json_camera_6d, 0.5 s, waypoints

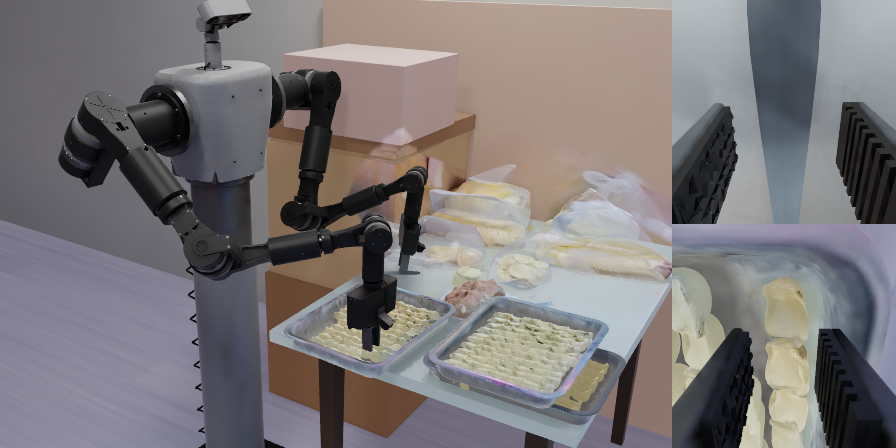R 80 269 1687, -1 94 34, -60 27 -75, 23. L 203 124 2241, -12 93 34, -1 34 -94, 36. Camera 912, 0 -94 -34
{"right": {"position": [0.080, 0.269, 1.687], "rotation": [0.799, 0.210, -0.564, -0.602, 0.266, -0.753], "gripper": 0.023}, "left": {"position": [0.203, 0.124, 2.241], "rotation": [0.992, 0.118, 0.032, -0.011, 0.342, -0.940], "gripper": 0.036}}

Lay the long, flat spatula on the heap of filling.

{"right": {"position": [0.079, 0.269, 1.687], "rotation": [0.799, 0.210, -0.564, -0.601, 0.266, -0.753], "gripper": 0.023}, "left": {"position": [0.196, 0.129, 2.245], "rotation": [0.993, 0.115, 0.030, -0.011, 0.342, -0.940], "gripper": 0.037}}
